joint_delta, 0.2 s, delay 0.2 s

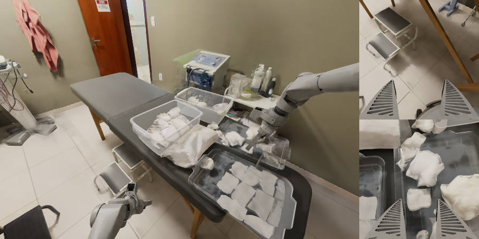R joints 56 -39 -150 -58 81 -29 45, 615 -384 73, 13 16 -98, 70 -71 -2, 82. L joints 68 -1 -1 -102 0 55 1, 429 233 -200, 48 1 -88, 2 -100 1, 119. Base. Camera 53 25 648, 81 -1 -59, 0 -100 2

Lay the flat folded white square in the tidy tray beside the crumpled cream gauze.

R487501504508502507498502 B500500500
